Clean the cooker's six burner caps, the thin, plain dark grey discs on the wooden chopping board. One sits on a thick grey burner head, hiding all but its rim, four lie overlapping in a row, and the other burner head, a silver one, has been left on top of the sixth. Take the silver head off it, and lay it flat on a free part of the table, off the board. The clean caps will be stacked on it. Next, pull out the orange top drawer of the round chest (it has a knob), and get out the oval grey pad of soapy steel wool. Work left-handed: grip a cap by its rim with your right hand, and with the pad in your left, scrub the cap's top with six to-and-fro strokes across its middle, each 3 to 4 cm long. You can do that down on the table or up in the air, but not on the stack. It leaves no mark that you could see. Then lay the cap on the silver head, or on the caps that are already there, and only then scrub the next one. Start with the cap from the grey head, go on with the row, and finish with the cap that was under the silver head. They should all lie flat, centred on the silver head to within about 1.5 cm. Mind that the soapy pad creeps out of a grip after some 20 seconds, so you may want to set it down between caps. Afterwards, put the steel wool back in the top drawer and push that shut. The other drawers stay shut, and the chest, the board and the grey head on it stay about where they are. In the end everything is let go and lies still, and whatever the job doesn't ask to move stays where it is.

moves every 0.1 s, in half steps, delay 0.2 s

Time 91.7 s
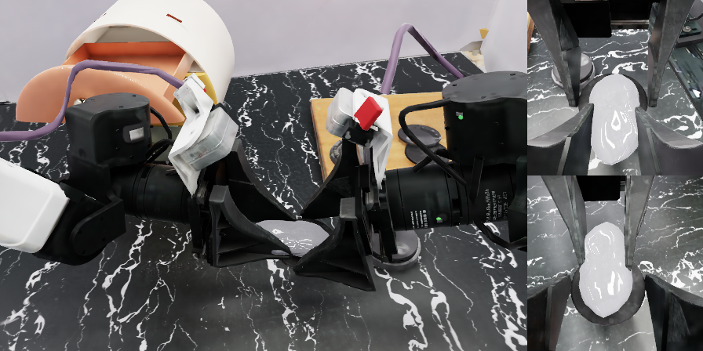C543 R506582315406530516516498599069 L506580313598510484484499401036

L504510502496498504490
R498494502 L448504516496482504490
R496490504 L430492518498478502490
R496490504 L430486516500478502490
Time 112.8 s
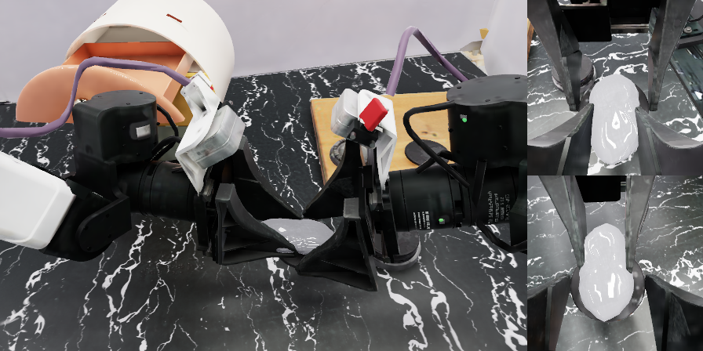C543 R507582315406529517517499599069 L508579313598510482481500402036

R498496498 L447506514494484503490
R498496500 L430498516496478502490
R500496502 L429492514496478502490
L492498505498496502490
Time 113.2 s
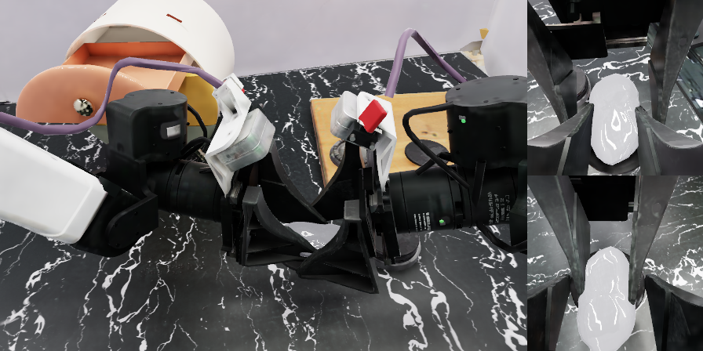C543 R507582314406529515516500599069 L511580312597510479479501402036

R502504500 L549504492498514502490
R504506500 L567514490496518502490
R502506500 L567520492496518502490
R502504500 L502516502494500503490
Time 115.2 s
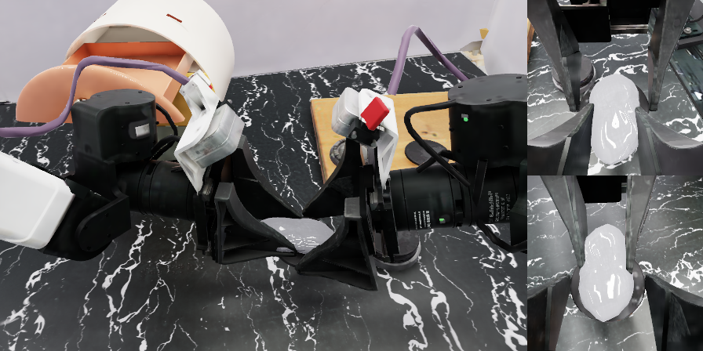C543 R507582315405528516516499599069 L508579313598510481481500402036

L448506516494484503490
L430496518496478502490
L429492514496478502490
L492496503498496502490
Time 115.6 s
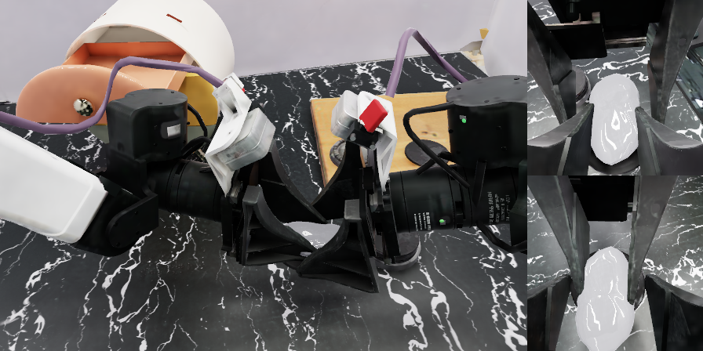C543 R507582315406529516516499599069 L511580312597510479478501402036

R502504498 L549504492498514502490
R502508496 L567514490496518502490
R502506496 L567520492496518502490
R502504498 L502514502494500503490
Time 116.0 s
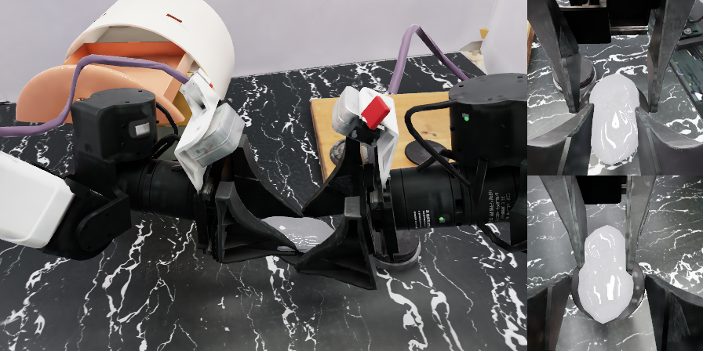C543 R507581315405527516516498599069 L509579313598510481481501402036

L447506516494484503490
R498494502 L434498519496480502490
R498494500 L437498515496480502490
R498496500 L463500509496488502490
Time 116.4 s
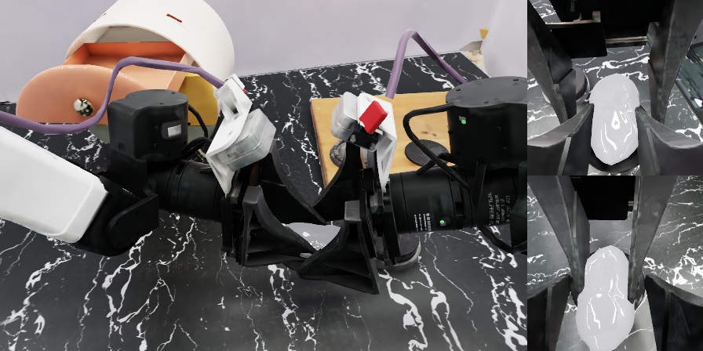C543 R507583314406529516516500599069 L511580312597510479478500402036

L482504502496494502490
L488504503
L490504503
L490504503
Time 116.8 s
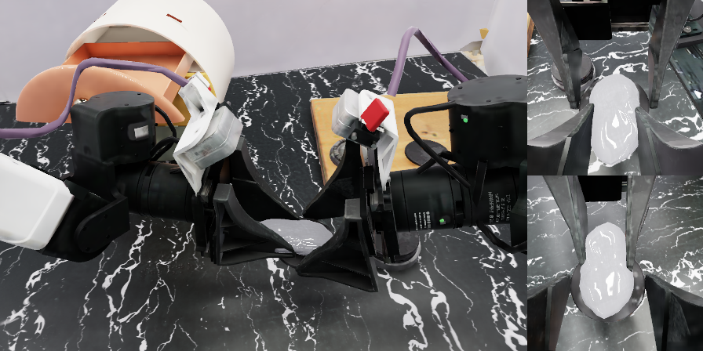C543 R507582315405528516516499599069 L506580313598510484484499401036

L490504503
L490504503
L494502503
L496502502
hold
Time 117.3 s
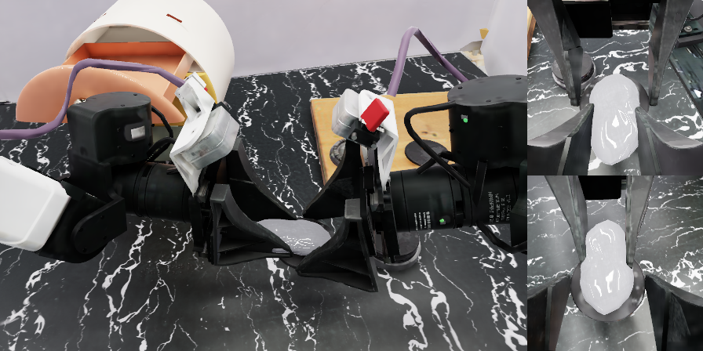C543 R507582315405528516516499599069 L505580313598510484484499401036

hold
hold
R500508500 L500490500
R500516500 L500478500
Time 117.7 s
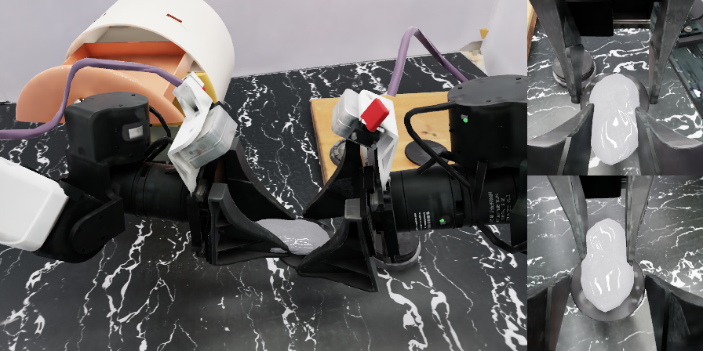C543 R507582315405528516516499599069 L505580313598511485485498401036

R500526500 L496470502
R502538500 L494464503
R525542508498504496490 L481472508504496496490
R549542514496506496490 L471476516506492495490
R584542527495510494490 L466498519513490491490
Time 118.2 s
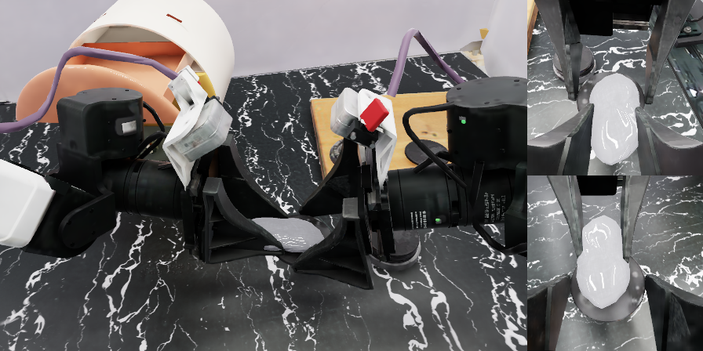C543 R506582316405525516516497599069 L503579313598513487488493401036

R608542533495510494490 L468518517513490489490
R618540532495508494490 L485554511515496489490
R619546522491504491490 L501580510517502489490
R600564502483498491490 L513576513523504488490
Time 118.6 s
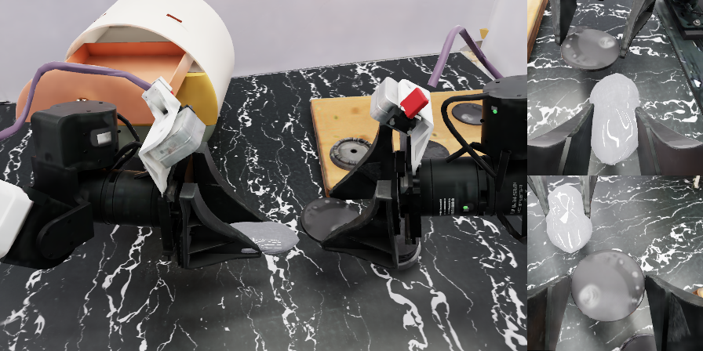C543 R518582325406523527526494596069 L496584315599513495496490401036

R583568493479494492490 L517556517529506486490
R550572482478490496490 L518528522536506483490
R528578472478488498490 L518514526536506483490
R507580464480488500490 L516500523531504487490
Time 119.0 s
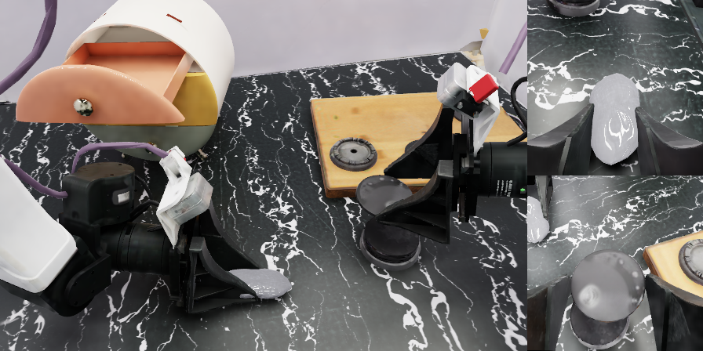C543 R534584333409524535533490594069 L494602313599515495498483401036

R499576462482490500490 L514498519521502492490
R497560464484492501490 L513496517512500495539
R499546464486494501490 L513496517510500497539
R499534466486494501490 L513496517510500497533
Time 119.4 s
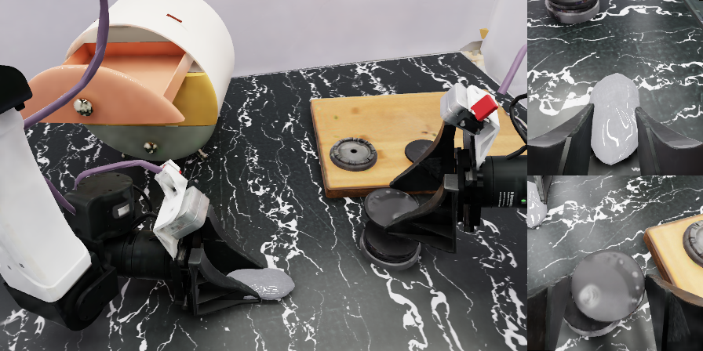C543 R537592334409526532531493595069 L495604314599510494494493400038

R499534464484494501490 L513498517508500497500
R499538460480494500490 L511498517508500497500
R499540460478496500490 L511496515508500499500
R499538462478496500490 L509496511
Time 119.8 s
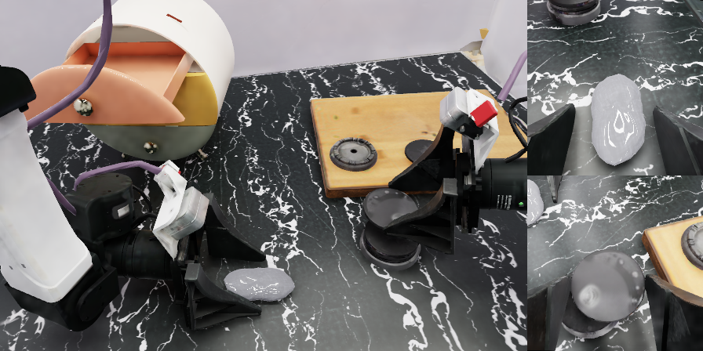C543 R537592334408525532530490595069 L495604314599509494494495400074

R501528470480498500490 L505496506
R500516482488498499490 L504496502
R501508490492500499490 L501496492502504498500
R500504496 L497498484502508498500
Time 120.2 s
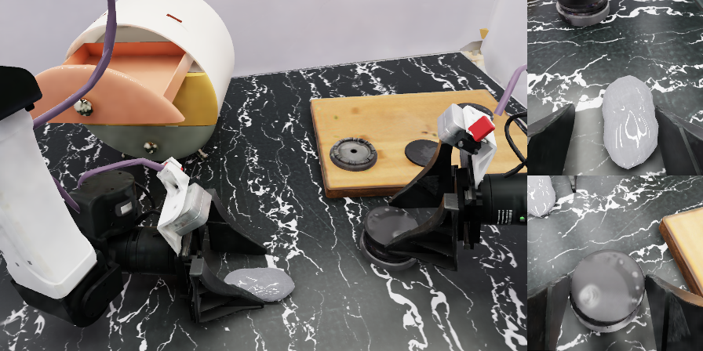C543 R536596330408527528528497596069 L496604317599510496496497400074

L494498477502510498500
L490498471502514498500
L492498471500514498500
L492496471500512498500
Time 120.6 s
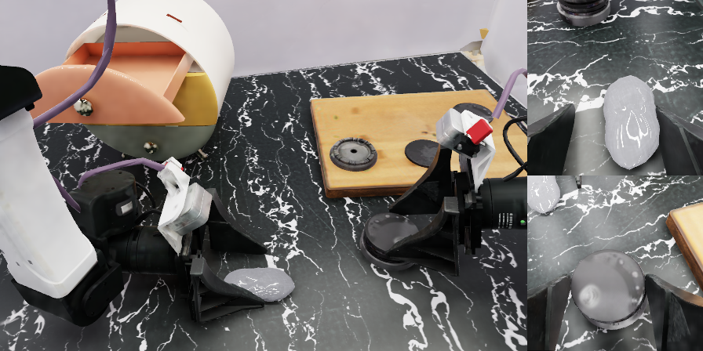C543 R536597329408528527528500596069 L496604317599510496496498400074

L494496471498512498500
R500496502 L494496473496510500500
R500496502 L494496473496510500500
R500496502 L494496475496510500500
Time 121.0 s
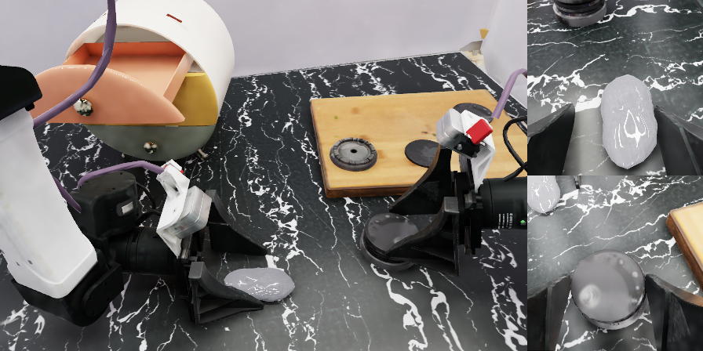C543 R536597329408528527528500596069 L496604316599510494494499400074

L494496477496508498500
L495496484498506498500
L497496490
L498496496
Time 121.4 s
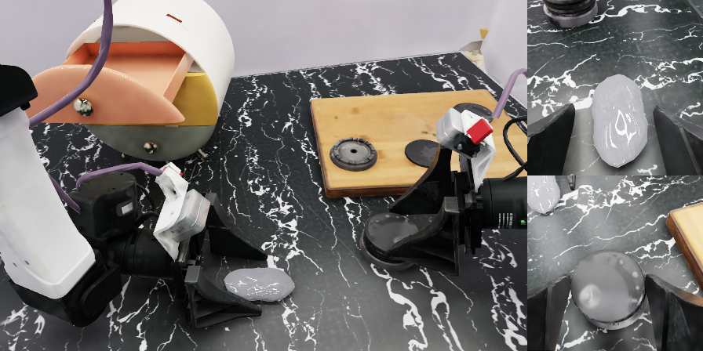C543 R536597329408528527528500596069 L495604314599509490490498400074

hold
L500498504
L500496504
L500498504
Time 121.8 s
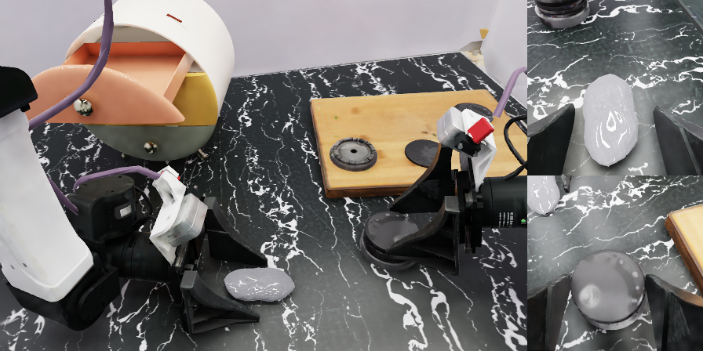C543 R536596329408528527528499596069 L495604312599509488489498401074

L502498504
L502498504
L501498506
L501498506
L501498506
L501498506
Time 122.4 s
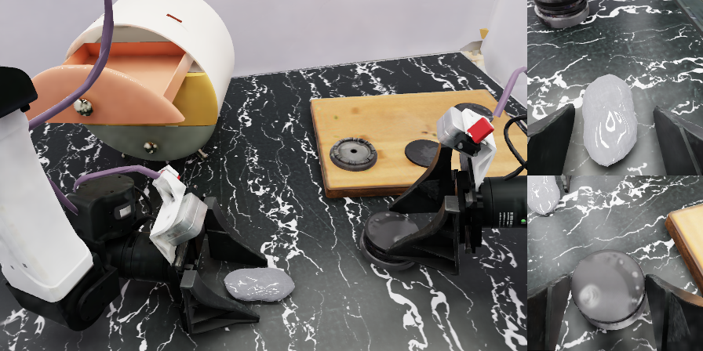C543 R536596329408528527528499596069 L495604312599509488489497401074

L501498506
L501498506
L499498506
L500498504
L500498504
L500498504
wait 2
R500502502
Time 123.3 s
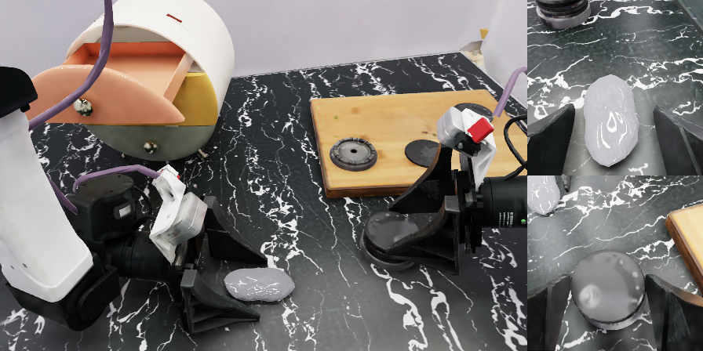C543 R536596329408528527528499596069 L495604312599509489489497401074

R500506502
R500504502502500500521
R502504502502500500521
R502506500500500500519
R500508498
R500486496
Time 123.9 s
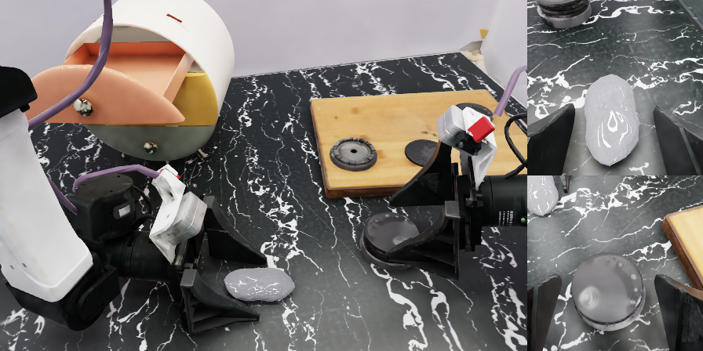C543 R536596329408527528528498596088 L495604312599509489489497401074

R500464498
R520448530496516500500
R537440565498530498500
R561464606492550497500
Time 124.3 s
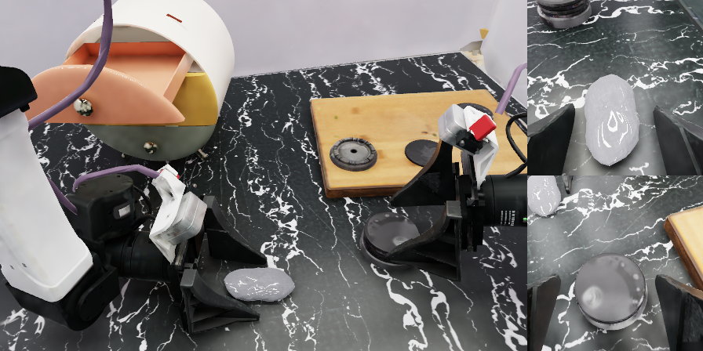C543 R537594329408527528528498596089 L495604312599509489489497401074

R575488629486564497500
R586500646486572497500
R591498658492578495500
R593488662501578494500
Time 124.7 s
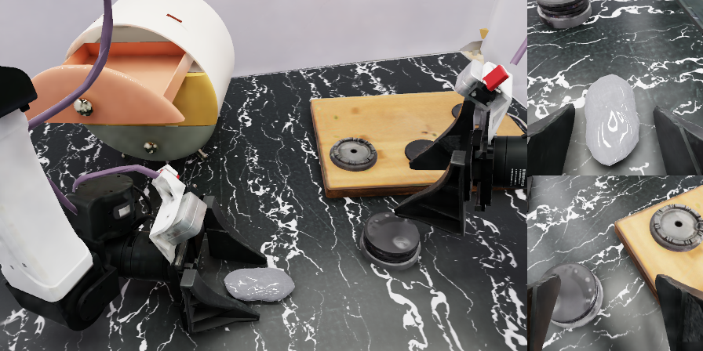C543 R544589342416529546548499588089 L495604313599509489489498401074

R593484660504576494500
R576504627504562494500
R560524595506548497500
R541536558506532499500
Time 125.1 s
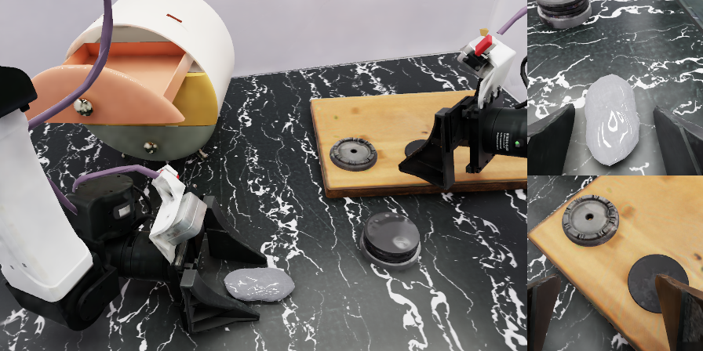C543 R556591363436534569574501568089 L495604313599509489489498401074

R527534538508520499500
R516518527512512497500
R512510521512508497500
R509508513508506499500
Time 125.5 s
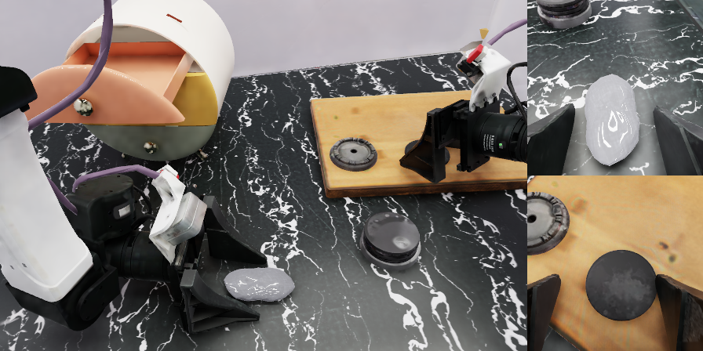C543 R561598370447536577582501557089 L495604313599509489489498401074

R507500511506504499500
R505500506
R506500504
R506500504
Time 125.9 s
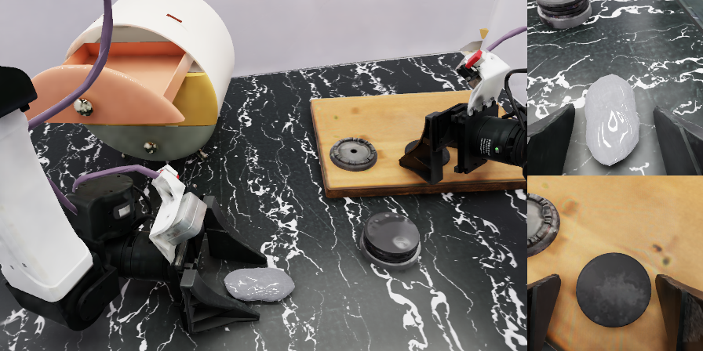C543 R561600372448534578583499556089 L495604313599509489489498401074

R506500504
R506500504
R504500502
hold
hold
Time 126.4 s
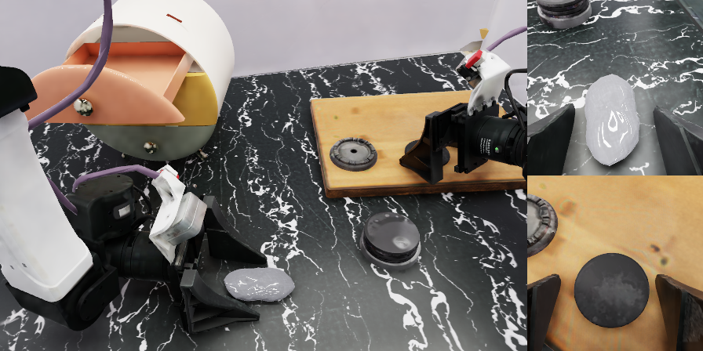C543 R562600372449534579584499555089 L495604313599509489489498401074

hold
hold
R504500498
R508500497
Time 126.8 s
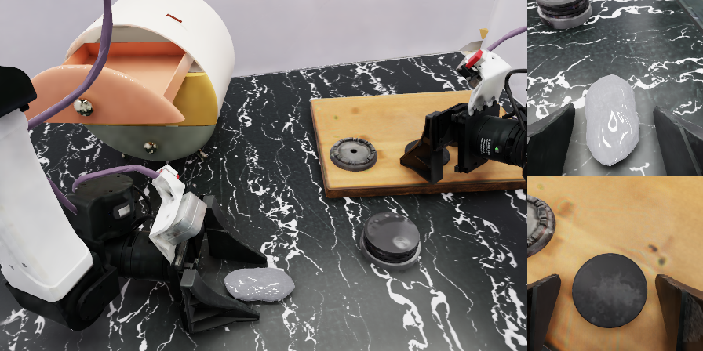C543 R562600372449533579584498554089 L495604313599509489489498401074

R506500497
R504500496
hold
R498500496
R498500496
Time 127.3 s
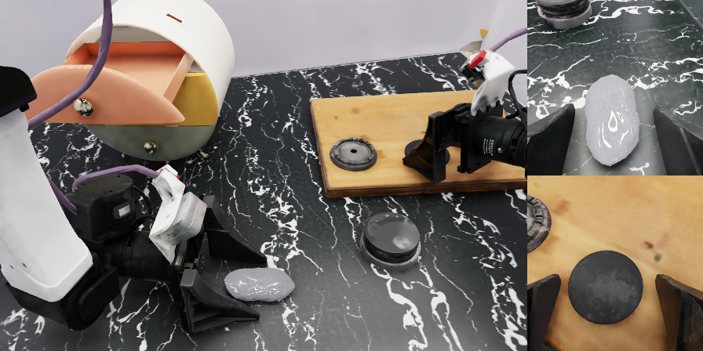C543 R563600372450534580585498553089 L495604313599509489489498401074

R498500496
hold
R496500498
R496500498
R496500498
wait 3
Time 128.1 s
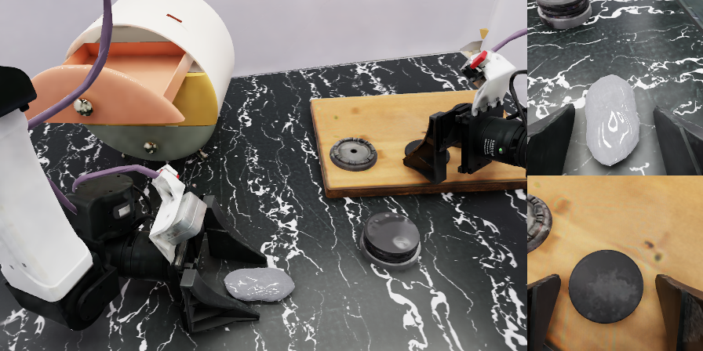C543 R563600372450533580584499554089 L495604313599509489489498401074

hold
hold
R500500500500500500466
R500500500500500500466
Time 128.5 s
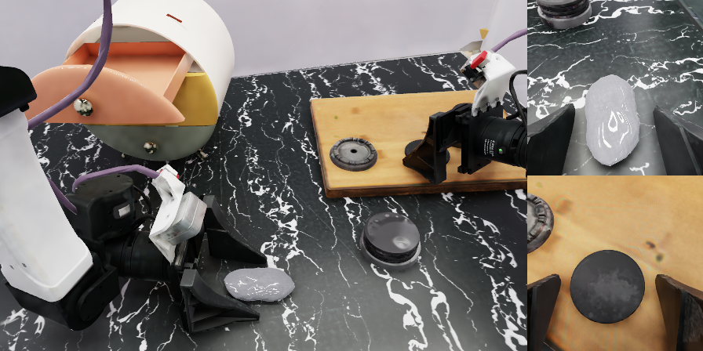C543 R563600372449533580584499554089 L495604313599509489489498401074

R500500500500500500475
R500500500500500500487
R500500500500500500487
R500500500500500500487
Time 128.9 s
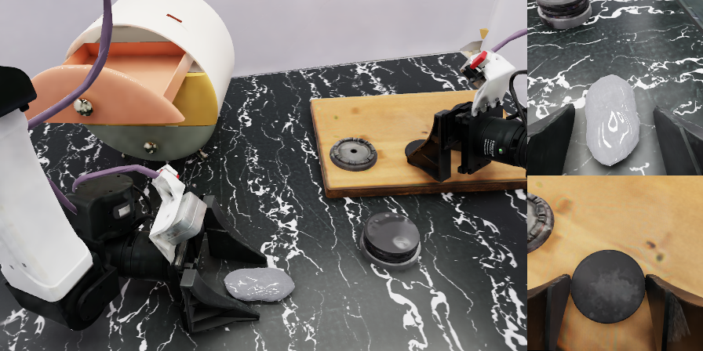C543 R563600372449533579584499554069 L495604313599509489489498401074

R500474500 L502500500500500500460
R500448500 L502500500500500500460
R487416485500494500490 L500500500500500500460
R476390476504488500490 L500500500500500500486
R439404441506470501490 L500500498498500502488
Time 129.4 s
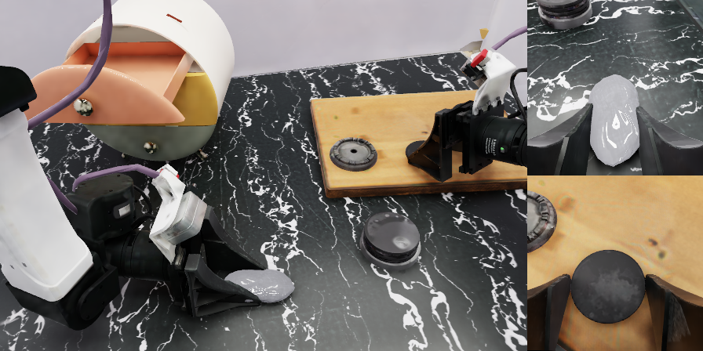C543 R563598370449535579584500554069 L495603313599509489489498401037

R408436406504456500490 L500502498498500502488
R380474372498442500490 L500500500500500500488
R368500348494436499490
R370500347494434499490 L504476500
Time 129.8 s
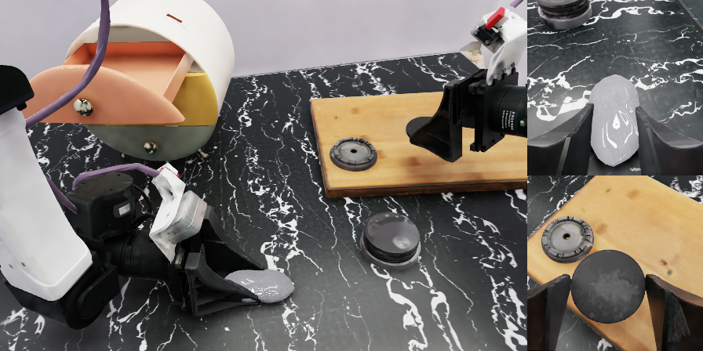C543 R556583362441531574577497563069 L495603313599509489489498401037

R374492349498434500490 L506448501
R376490351500434500490 L510404501
R378492349498436500490 L512374499
R379496359498442500490 L514368495492498503490
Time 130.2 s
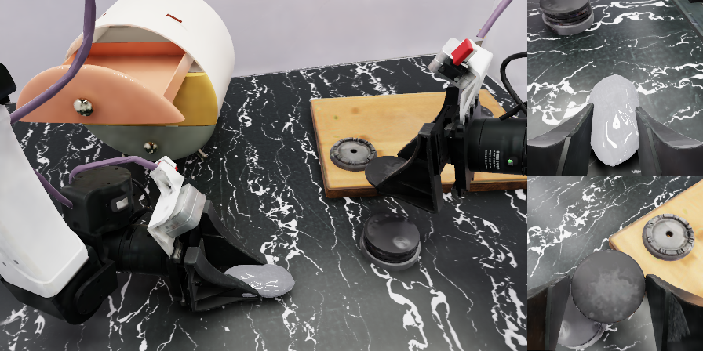C543 R535583340420533550552498585069 L495599313599508490490500401037

R382498372496446500490 L517376491483500507490
R398500421496466500490 L533418489477502512490
R414500469496488500490 L549454490473506514490
R445494507 L547520490471506516490
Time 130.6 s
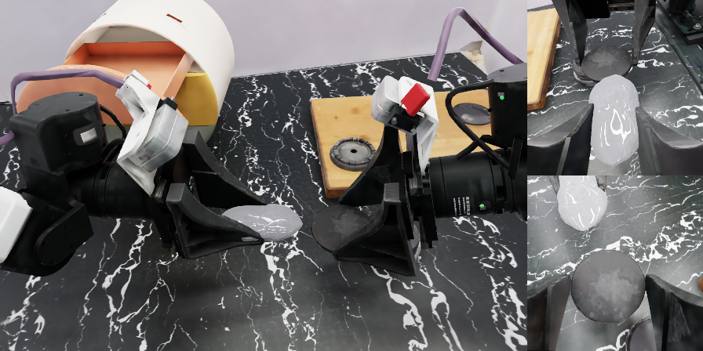C543 R515582316407533518519498598069 L498573315599505490490511401037

R464476527506510504490 L535564493473504514490
R477460534511510509490 L514592497477500512490
R481460531511508511490 L506594499481498508490
R484464525509506509490 L504562496490498503490
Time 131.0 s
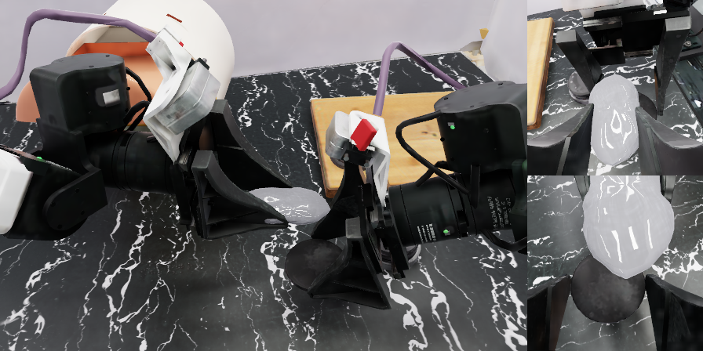C543 R509587311408538512513502599069 L504570314599508486485504401036

R484468523507506509490 L501540492
R486472519507506507490 L501522490
R489480513505504506490 L501520490
R496492506 L501524488494500503490
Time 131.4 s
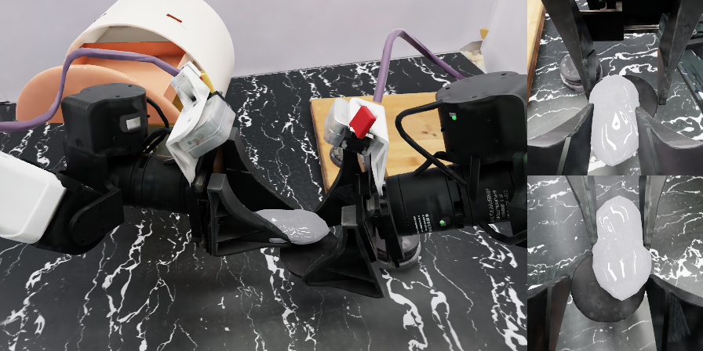C543 R508584314408535515516500599069 L505577315599510486486501401036

R498500500 L499526486492500503490
L499524488492500503490
R500504498 L499518492494500503490
R502504498 L500508498
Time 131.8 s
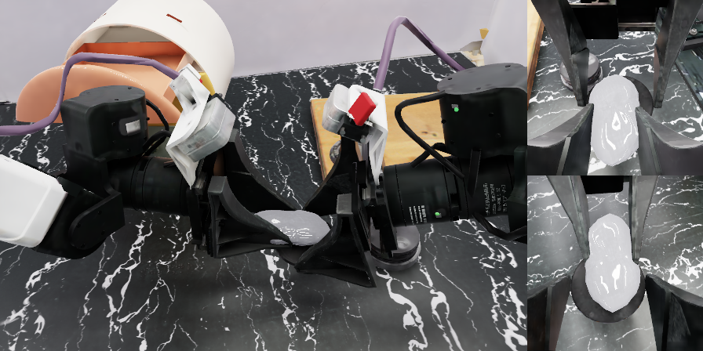C543 R506581315407533517517498598069 L505578314599510486486501401036

L500506498
L500506498
L498506498
L498506498
L498506498
L498506498
L498504498
L500504498
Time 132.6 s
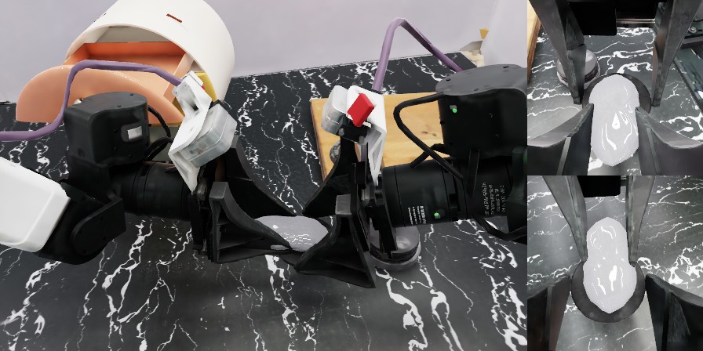C543 R506582315407533517517499598069 L505579314599510486486500401036

hold
hold
hold
hold
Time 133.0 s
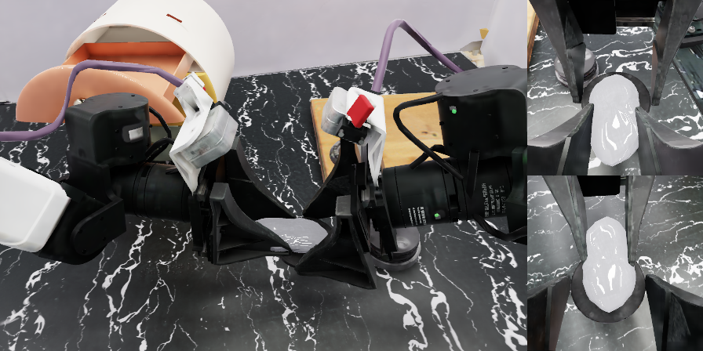C543 R507582315407533517517499598069 L505580314598510486486498401036

L531498495502510498490
R498496500 L559498489504518498490
R498494500 L569502488502520498490
R494486505 L565504491502518498490
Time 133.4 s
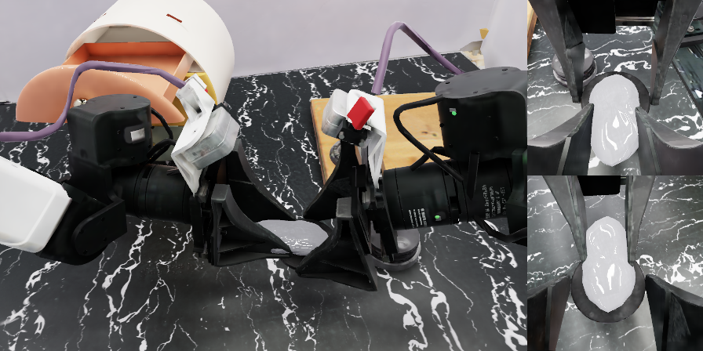C543 R507583314408534516517500598069 L506581313598511485485497401036

R494484505506498504490 L499500506500500498490
R493482507506498504490 L446496518500484500490
R493482507506498504490 L430486520502480498490
R494482505506498504490 L428480516502478498490
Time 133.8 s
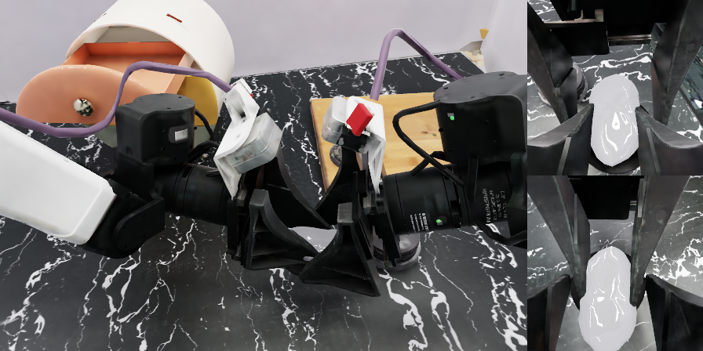C543 R507584314408536516517501598069 L513582311597511477477498403036

R494486503 L492486505502496498490
R496492502 L549494490502514498490
R498496500 L567504488502520500490
R498496500 L569510490500518500490
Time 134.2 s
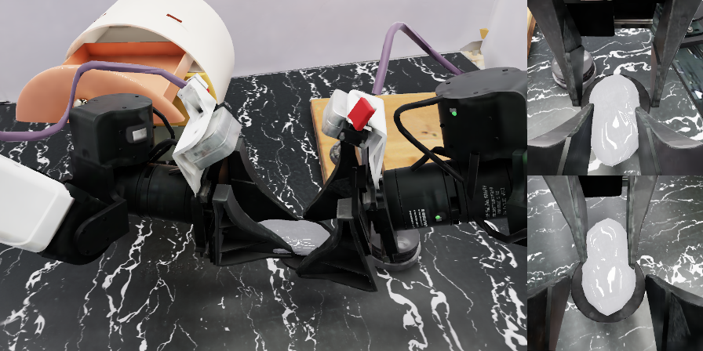C543 R507583315407534516517499599069 L506580313598510484484498401036

R498494502 L502508502498500502490
R498492504 L445502515496484502490
R496490504 L428492518498478500490
R496492504 L426488516500478500490
